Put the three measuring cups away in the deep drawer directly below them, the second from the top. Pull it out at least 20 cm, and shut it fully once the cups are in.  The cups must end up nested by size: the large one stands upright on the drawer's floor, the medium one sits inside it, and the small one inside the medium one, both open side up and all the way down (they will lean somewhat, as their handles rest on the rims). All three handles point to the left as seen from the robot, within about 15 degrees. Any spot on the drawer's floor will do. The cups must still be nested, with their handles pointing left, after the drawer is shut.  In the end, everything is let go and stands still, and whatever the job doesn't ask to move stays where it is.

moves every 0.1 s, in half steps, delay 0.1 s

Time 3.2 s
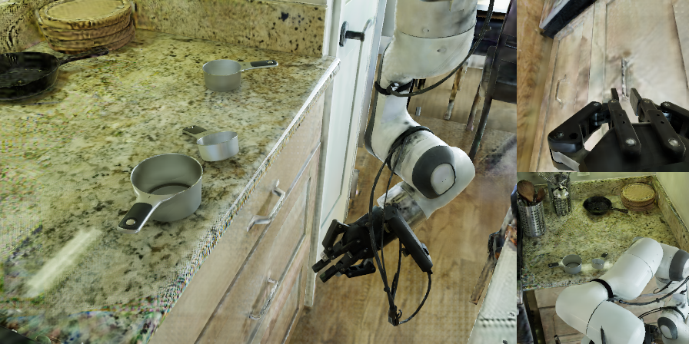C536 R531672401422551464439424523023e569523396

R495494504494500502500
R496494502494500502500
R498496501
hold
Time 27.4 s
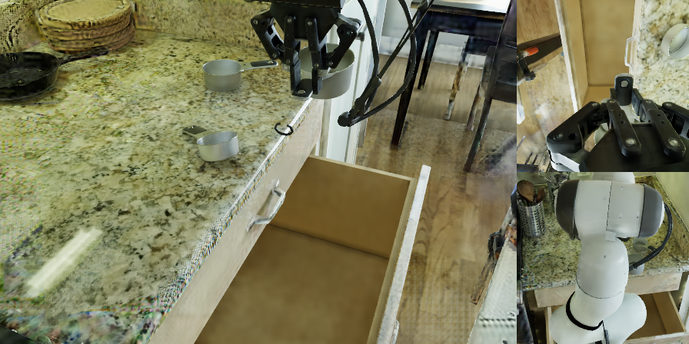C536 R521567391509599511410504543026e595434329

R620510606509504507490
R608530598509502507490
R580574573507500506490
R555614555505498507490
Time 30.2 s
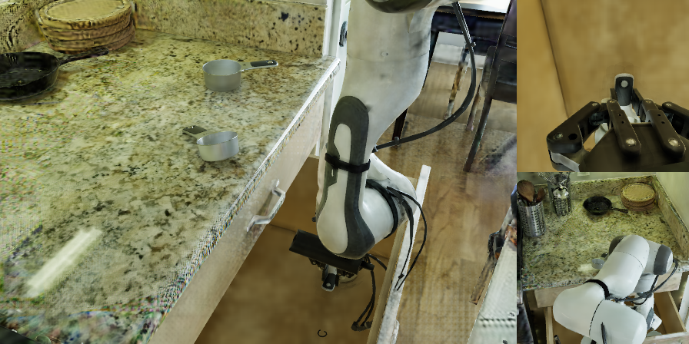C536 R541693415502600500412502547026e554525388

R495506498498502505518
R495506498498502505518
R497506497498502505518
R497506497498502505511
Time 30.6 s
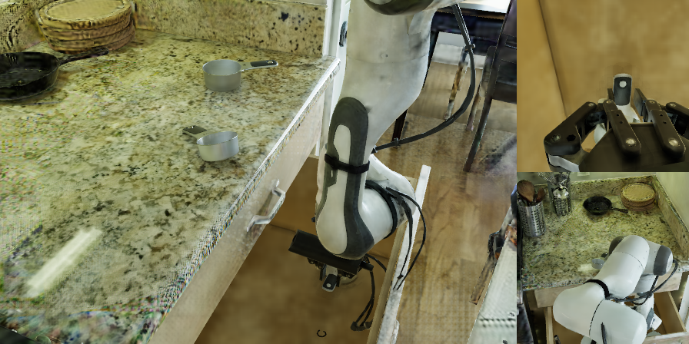C536 R541693415502600500412502547038e555525388

R497506497
R499506498
hold
hold
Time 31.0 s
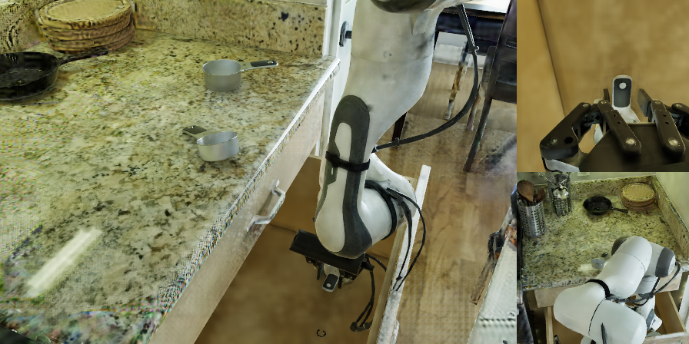C536 R541694414500600499412500547044e557526389

hold
hold
hold
hold
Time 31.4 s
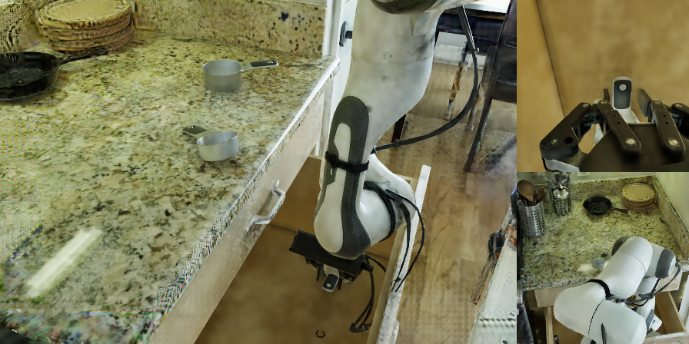C536 R541694414500600499412500548044e557526389

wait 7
R504498500
R504498500
hold
hold
hold
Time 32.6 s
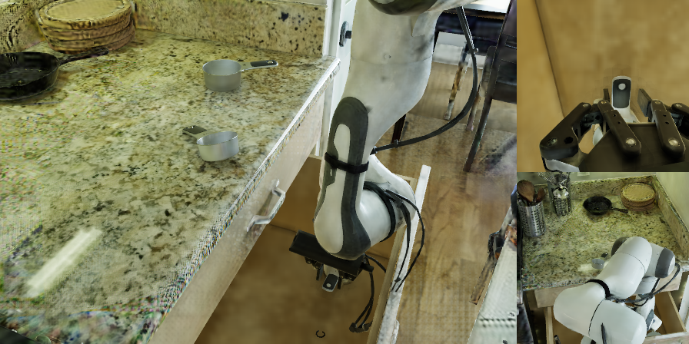C536 R541694415500600500412500547044e556526389

hold
R499478498
R500458500
R507414497
R515370494
R525328487500500496500
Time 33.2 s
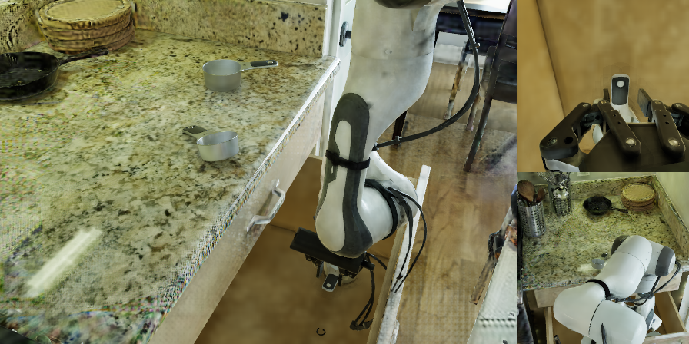C536 R541691415499600501412499547044e556522389

R531300481
R529282477500500496500
R523276473500500496500
R519274473502500495500
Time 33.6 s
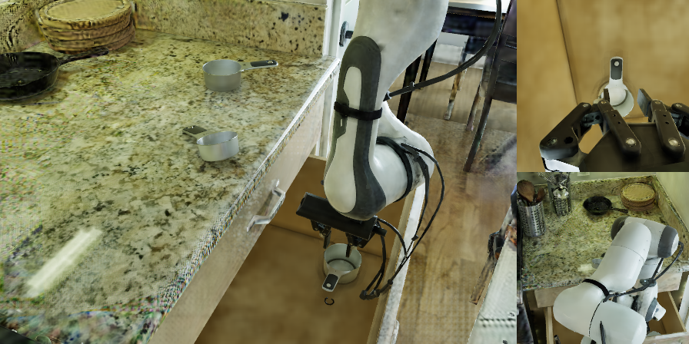C536 R543668416500600503412498547044e556500388

R516276472
R516280470500498494500
R516280470499500492500
R516282470497496493500
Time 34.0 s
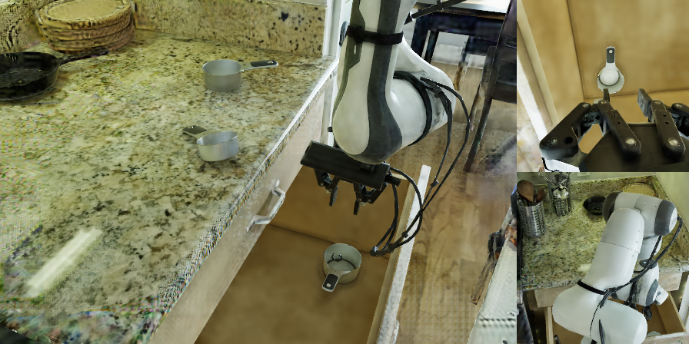C536 R543639416500600508412497547044e559474378

R512282467494492492500
R505284459486478493500
R501286454479466491500
R498286453473454492500
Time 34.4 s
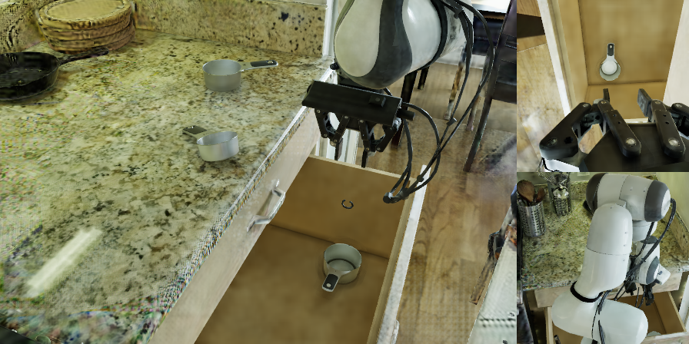C536 R543611415504600506410501543044e568451360

R494288455471450493500
R480296456469446493500
R465306463468442496500
R430340473468440496500
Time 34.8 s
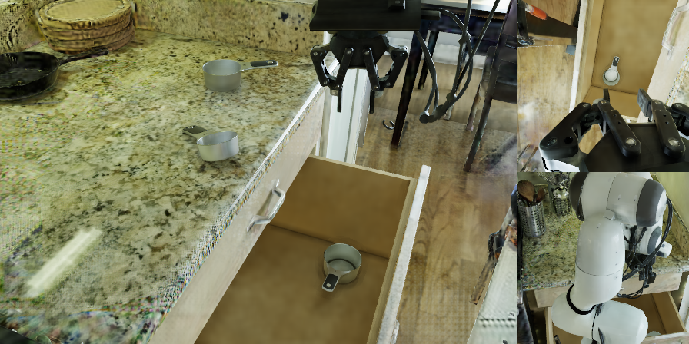C536 R540583409508599493402509519044e582438342

R399374481468440496500
R362426492471442497500
R340468499470444495500
R324502510470446495500
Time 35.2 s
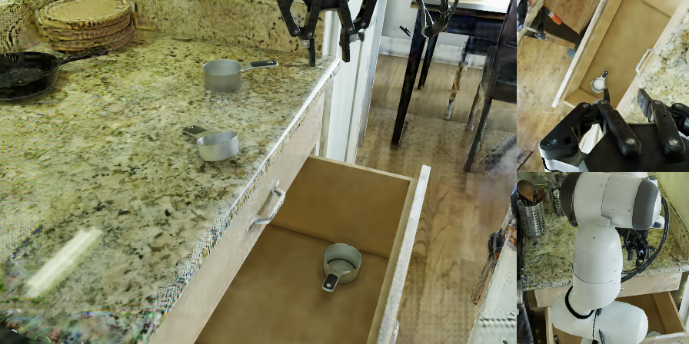C536 R524564404511598483401509488044e583437337

R319522518469448493500
R320530525470452495500
R321528528470454495500
R342530526472460496500
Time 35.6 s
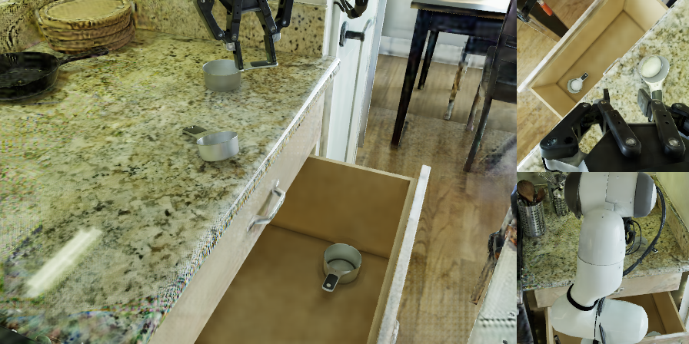C536 R498565402516595475408506462044e567445347

R363530524475464497500
R408550514481474497500
R445566503486482497500
R478562500490490498500
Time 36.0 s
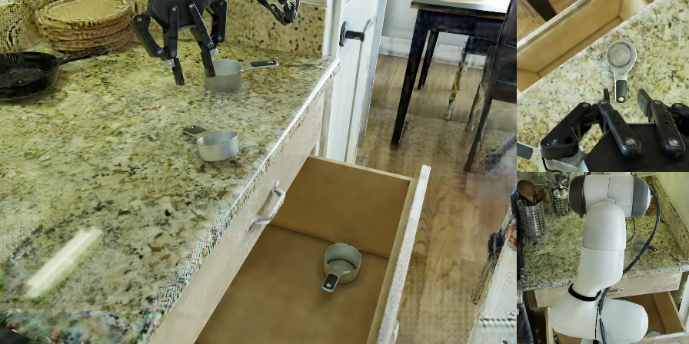C536 R479572402521593469416501446044e553458356

R497550499493494499500
R500522506
R499502513
R497492514
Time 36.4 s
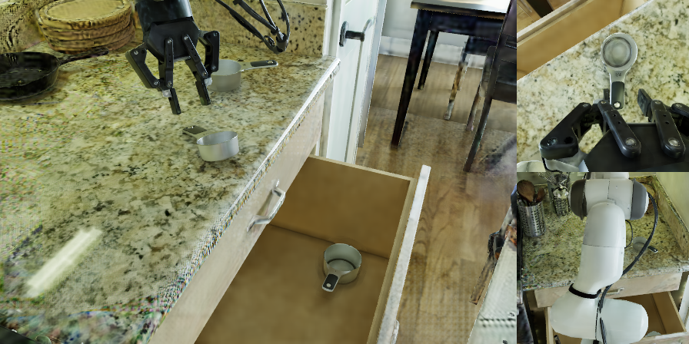C536 R478581400524591466418501443044e548463359

R498490516
R498490516
R500490515
R499490513
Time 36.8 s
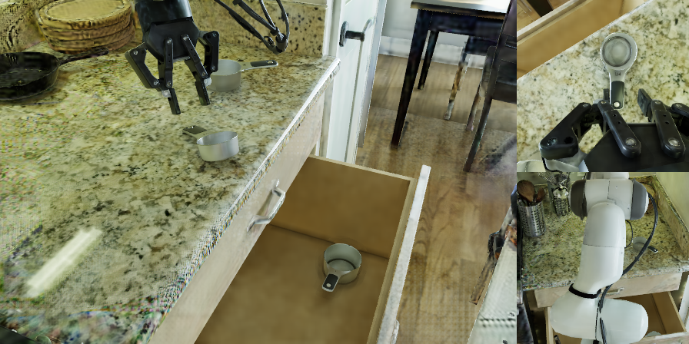C536 R478581400523591467418500443044e548463359

R502494510
R504496505
R504498500
R503500497
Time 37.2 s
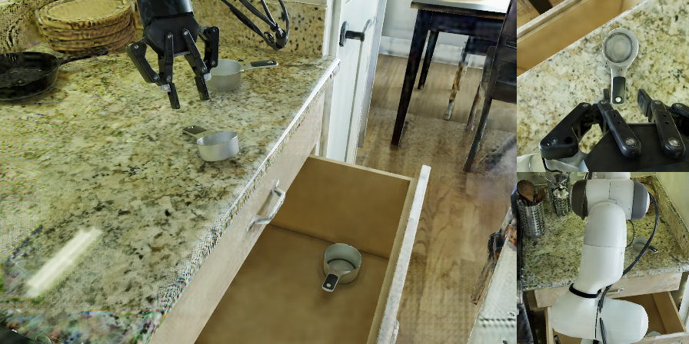C536 R478580402522592467417500444044e549463360

R503500497
R503500497
R504500498
R504500500
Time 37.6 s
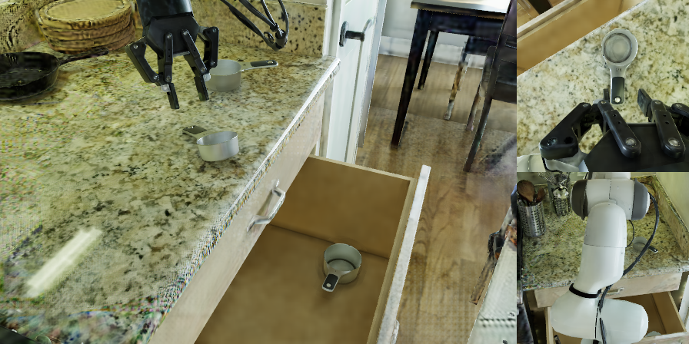C536 R477580401522592467418499443044e549463360

R504500500
hold
hold
hold
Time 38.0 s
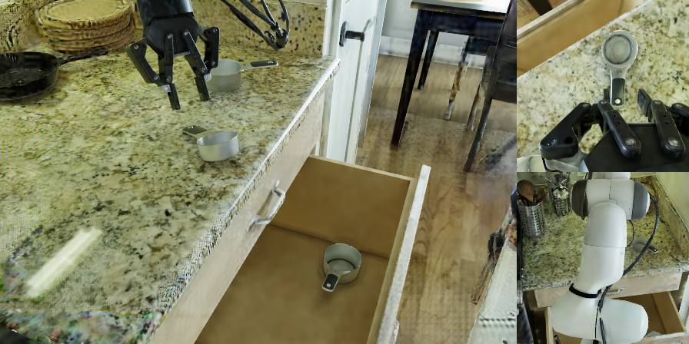C536 R478580401523591466418499443044e549463360

hold
R506514498
R508526494
R512542488
R515554485
R512554486
R508548488
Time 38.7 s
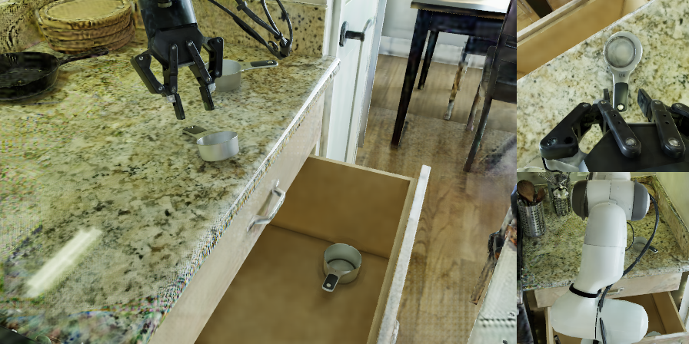C536 R480584400524590465418500443044e548464360

R504536490
R502528490
R500520494
R498514494
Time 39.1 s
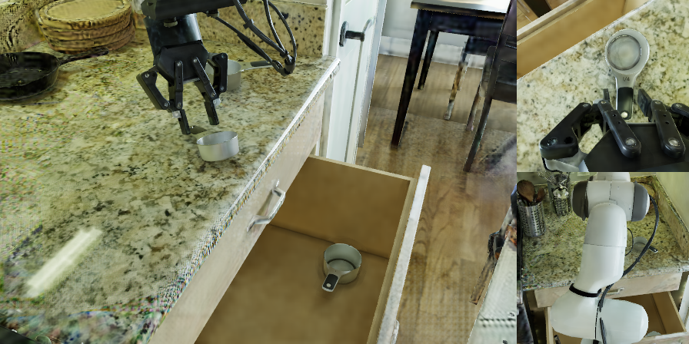C536 R481589398525590465417500444044e548465361

R497512497
R497510497
R497510497503498503460
R497510497503498503460
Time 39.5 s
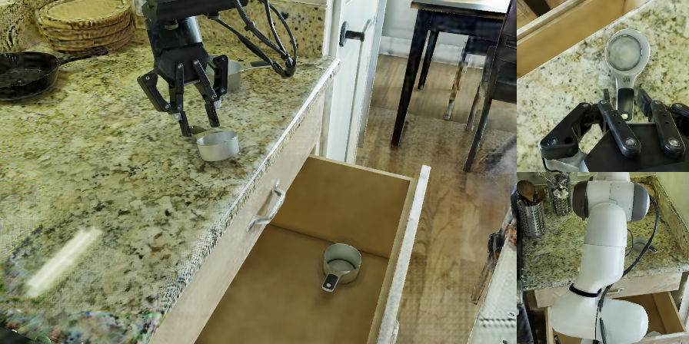C536 R481590398524590465417500444043e548465361

R498508496503500503460
R499504498503500503470
R502502499503500501475
R502502499503500501475
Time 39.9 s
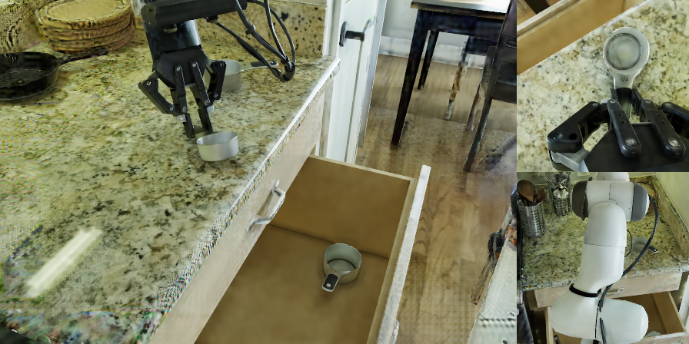C536 R480590398524591466418500443025e547465360

R502502499500500500475
R503502501
R503504501
R503502501
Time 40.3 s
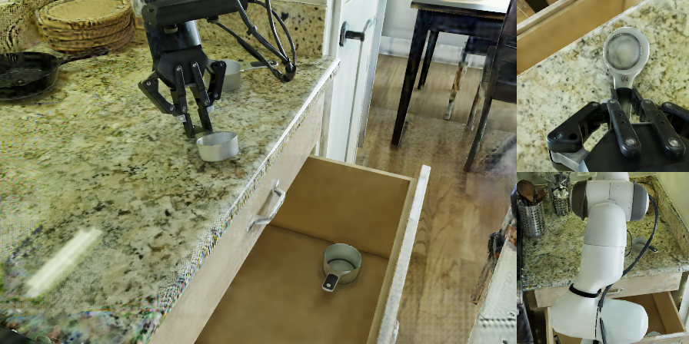C536 R480590398523591466418500443025e548465360

R503502501
R503484501
R503466501
R503422501
R502380499
R507360506503510497490
R511356515506520493490
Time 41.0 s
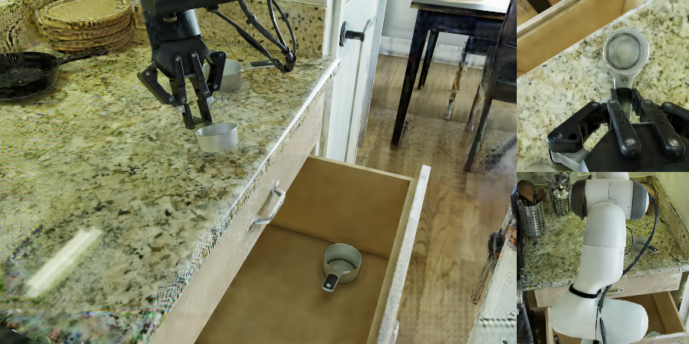C536 R480585399523592467418500443025e549463359

R519390535514542488490
R526428552519560483490
R535458574527582480490
R540476592532598478490
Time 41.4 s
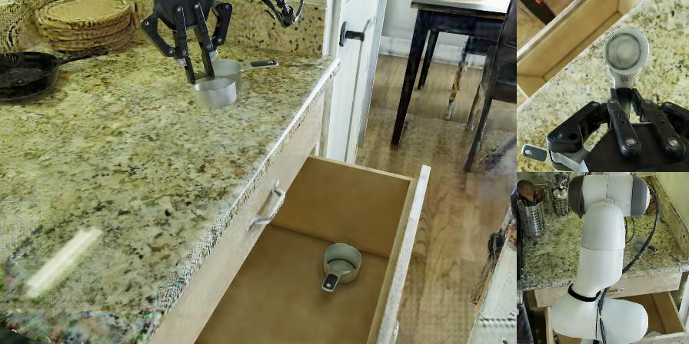C536 R483571406520594472409508460025e553457356

R537482606537610480490
R536480613540618481490
R535480615540622486490
R532482614538624488490
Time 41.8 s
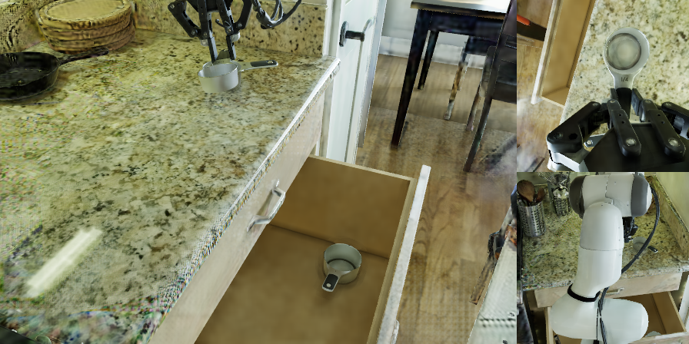C536 R490570424516597480403520515025e554456356

R530484613536624494490
R526488610533624497490
R519492603529614501490
R515494593525606503490
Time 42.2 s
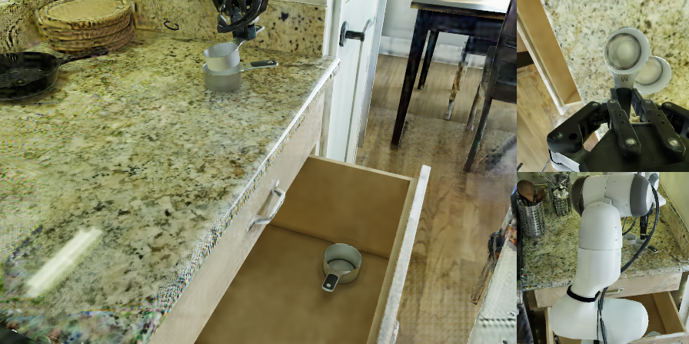C536 R497568442512599493431514571025e555456357

R504496578519588505490
R497494566516576507490e492522523
R488494550511556506490e493520520
R484494539507544506490
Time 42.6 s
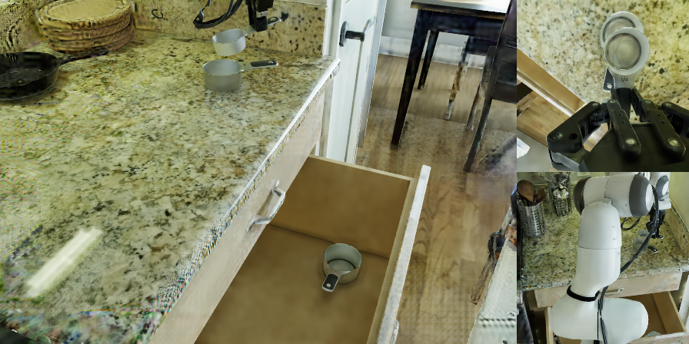C536 R502569454509600500466503594025e554458358

R482494525502528504490
R481494517500518504490
R479494511497512503490
R478494509497510503490
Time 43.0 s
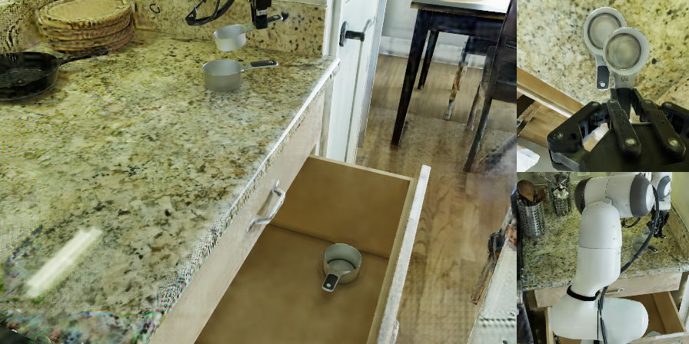C536 R503569457508600503477499597025e554458359

R478494509497508503490
R480494508497508503490
R483494507497506503490
R488494503
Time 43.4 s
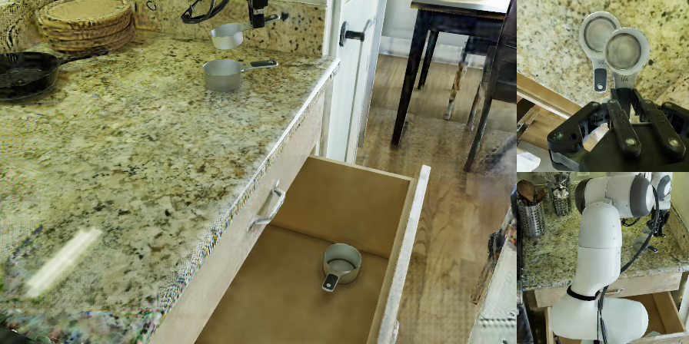C536 R501568458507600503480498598025e554459360

R492496497
R496496495
R500498494
R500498496
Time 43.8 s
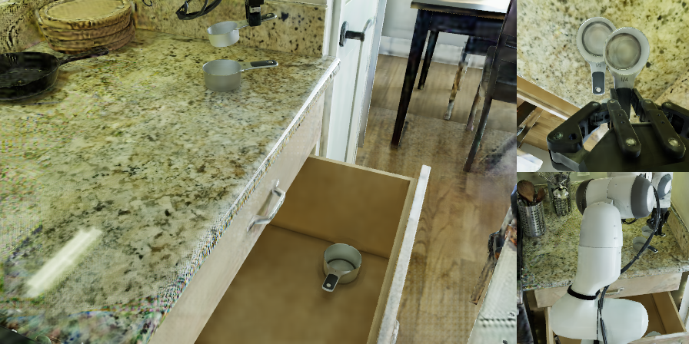C536 R500568459506600502482500598025e553460361

R503500497
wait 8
R501504482
R499510466
R498520449
R496528437
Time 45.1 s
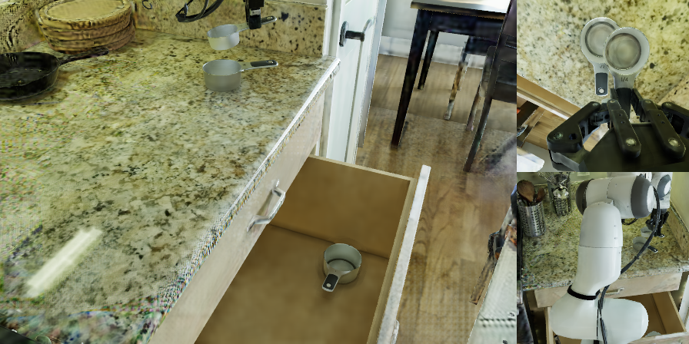C536 R500569456507600500481501598025e553460360

R496540450
R499550466
R502546484
R505542496
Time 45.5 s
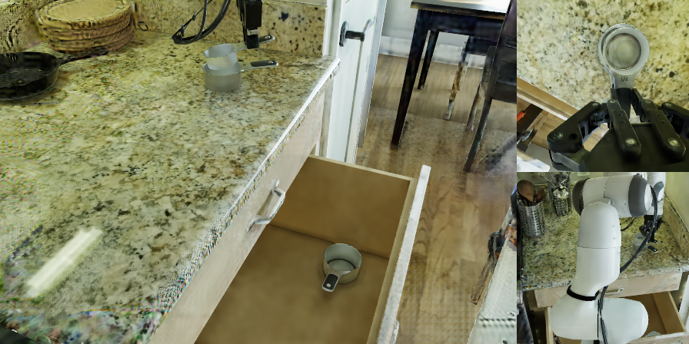C536 R499576449507600499481503598025e553459358

R502532504
R496528506
R494520507
R492514508
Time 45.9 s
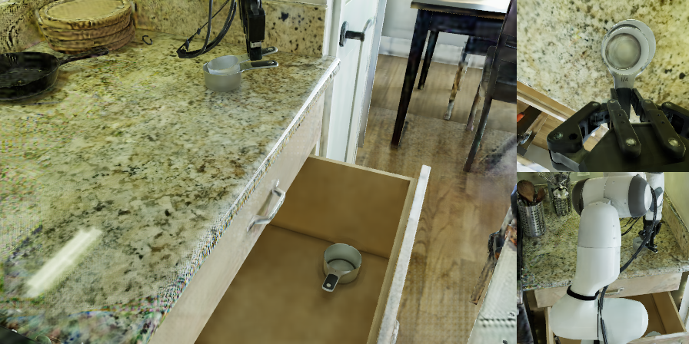C536 R500580448508600499481502598025e552459359

R493510509
R493508509
R493508509503500503519
R493508509503500503519
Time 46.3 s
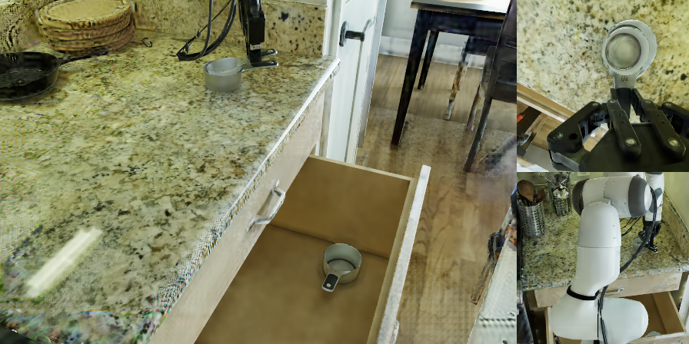C536 R500581448507600499481502598025e552460359

R495506509503500501519
R498506505503498501511
R499504503
hold
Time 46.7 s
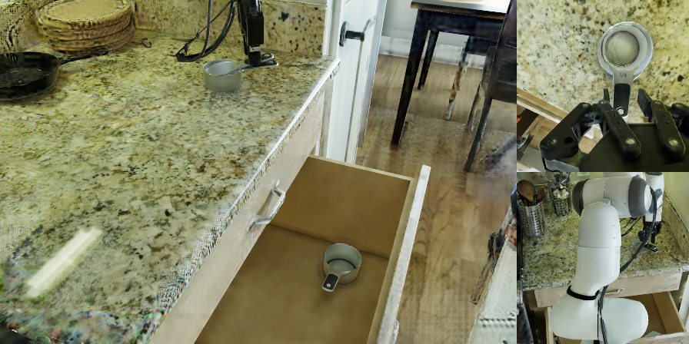C536 R499582449506600501481501598044e552460359

hold
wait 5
R504502500499500507500
R509506501497500514500
R518512501495500524500
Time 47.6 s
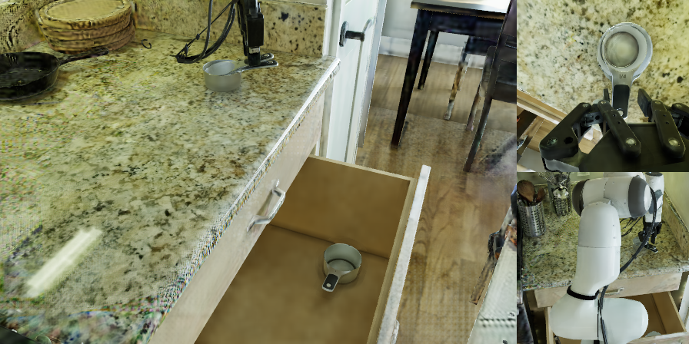C536 R499582449505600501481500598044e552460359

R525512503493500531500
R526506500493500529500
R524498496495500524500
R513490490496500517500
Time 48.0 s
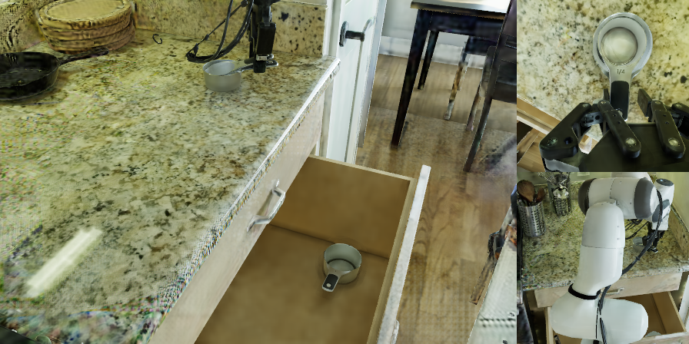C536 R502587451492600498481500598044e555460362

R504486488498500512500
R498486486499498507500
R497486488
R500488489499500503460
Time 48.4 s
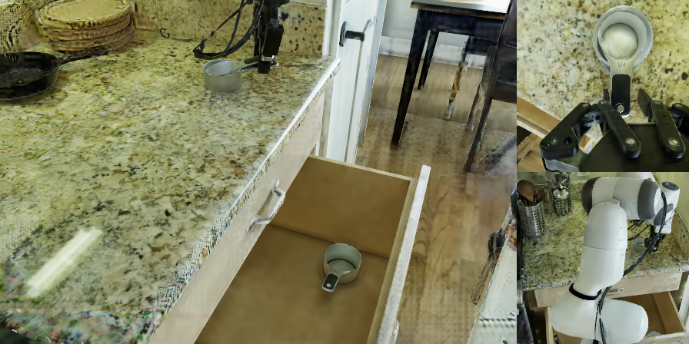C536 R503587451487599498481500598044e557459363

R501488493499500503460
R502488495499500503460
R503492497499500503469
R502494499498500501473
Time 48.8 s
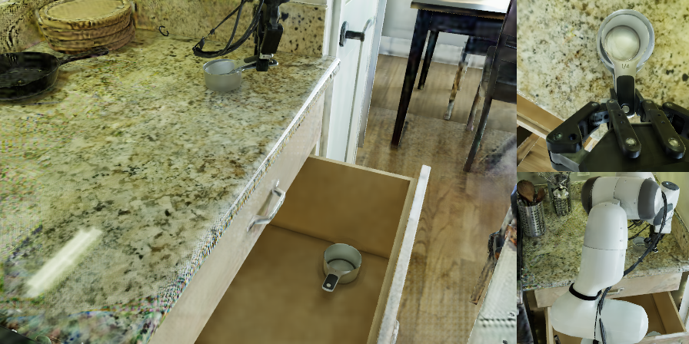C536 R503586450486599497481500598027e558458362

R500496500500500500474
R498498501500500500474
hold
hold
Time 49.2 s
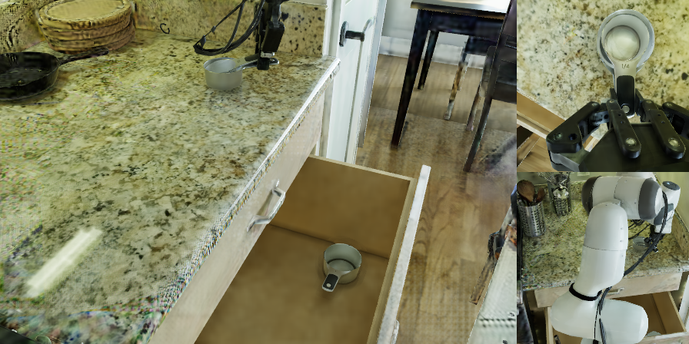C536 R503585450486599497481500598027e559457362

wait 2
R500480500
R500462500
R500430500
R503404497
R507408495
R511420495498500494490
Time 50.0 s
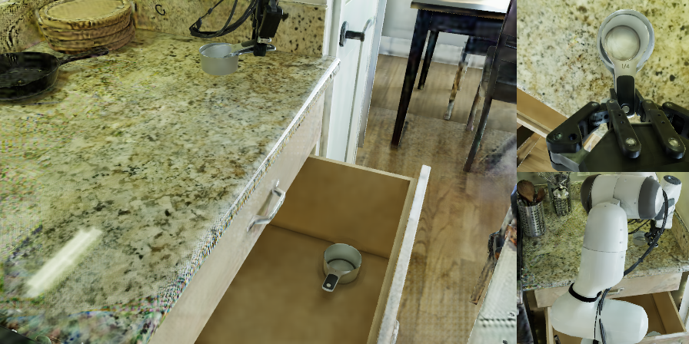C536 R501576450483599498480499598027e561454360

R514452496499502492490
R514480496498502490490
R513498499498504490490
R513506499498504490490
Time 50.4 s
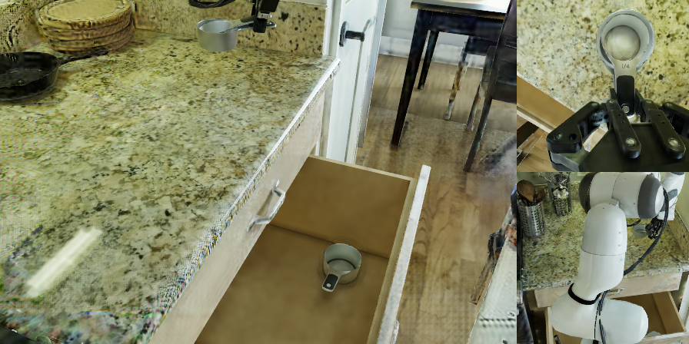C536 R501568450482598497479499598027e564451357

R513506499498504490490
R513506499498504490490
R509504501499502492490
R503504503
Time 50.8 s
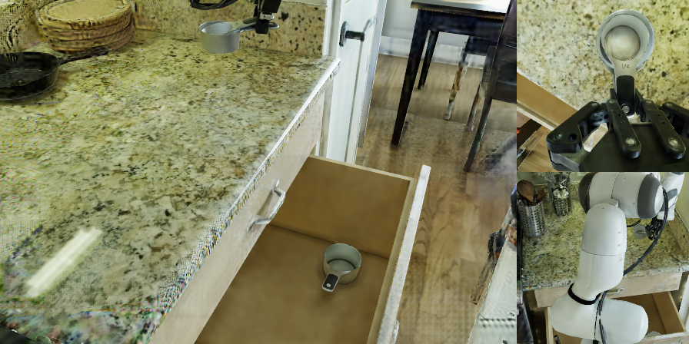C536 R503568449484599497480500598027e564451357

R500502506
R499502507
R497502508
R496502506
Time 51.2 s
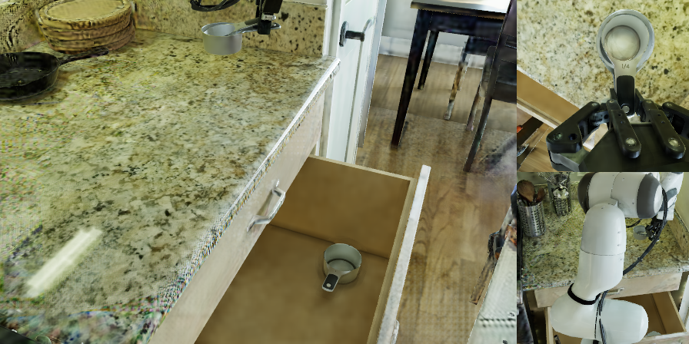C536 R503568449486599497481501598027e564451357

R496502506
R497502503
hold
hold
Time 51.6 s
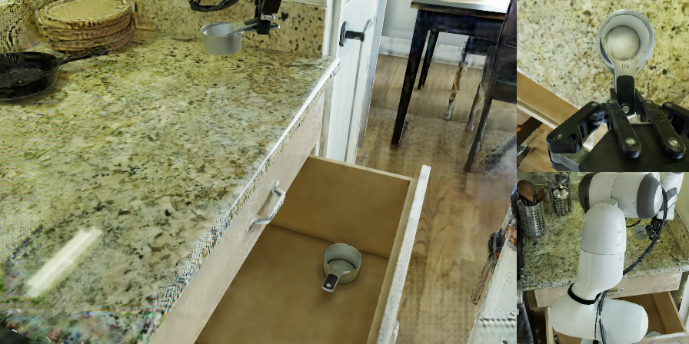C536 R503569450486599497481501598027e563451357

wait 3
R505498496502490499490
R508498492504480500490
R517498484508454499490
R525498477511434500490
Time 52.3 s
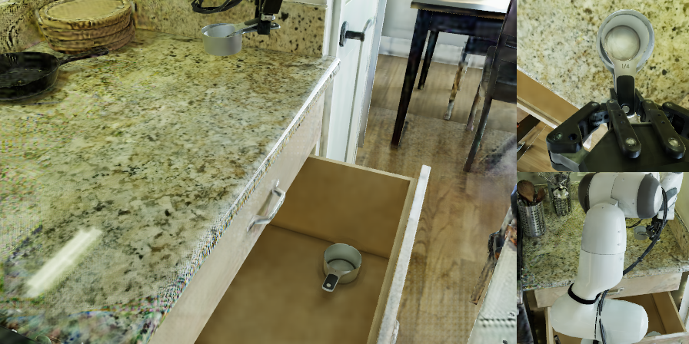C536 R503569450487599497476500597027e563451357

R537498465513408501490
R546496455516392502490
R553490450518380501490
R555488445519372503490
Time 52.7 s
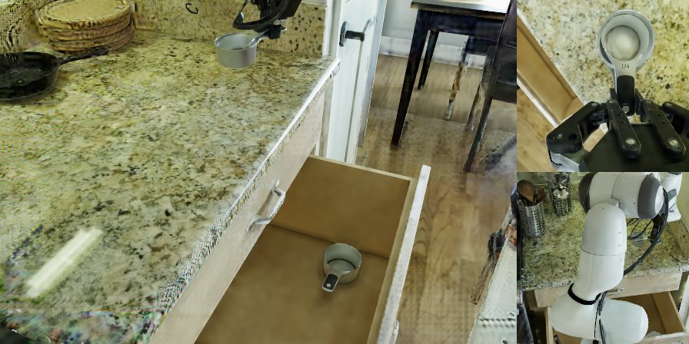C536 R507570448491600496437497578027e565450357

R556486442519370503490
R555488440519368503490
R556488442518368501490
R556488442517366499490
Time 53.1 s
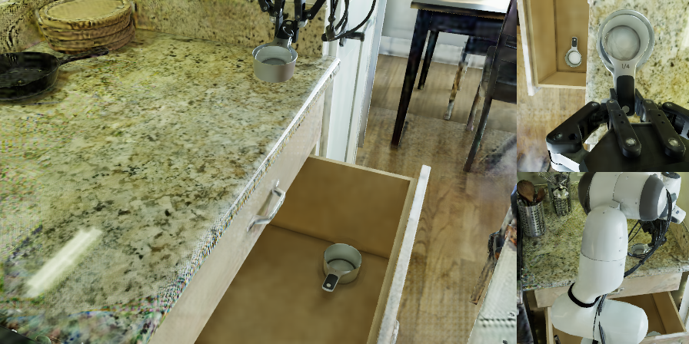C536 R515570442493600497403494524027e571445353

R556488442517366499490
R554490443517366499490
R555490445515366500490
R555490445514366498490
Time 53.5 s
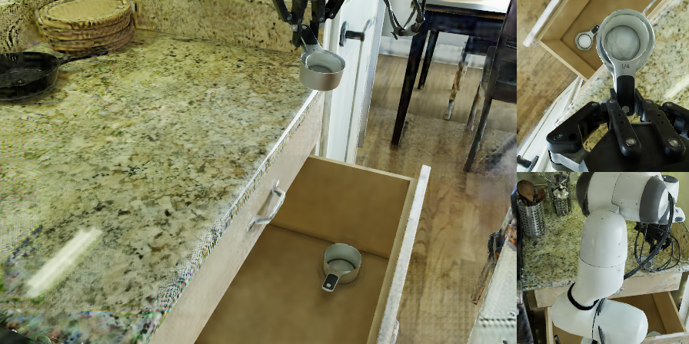C536 R522570436497600499409497459027e576442349

R555490445514366498490
R556490447514366496490
R555488445514366496490
R554488447512366497490
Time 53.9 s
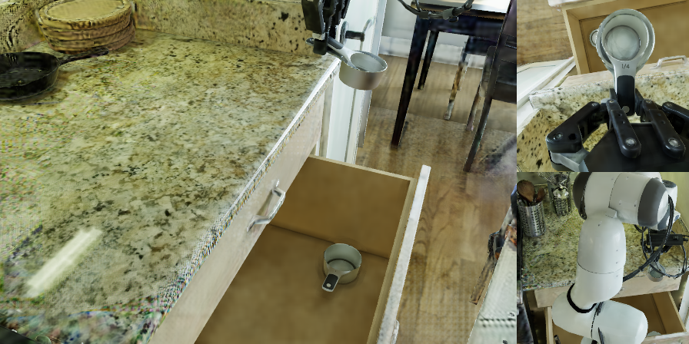C536 R530570430500600500453500412027e581439344

R552488448511364495490
R552488448511364495490
R552488448511366495490
R552490448509366496490
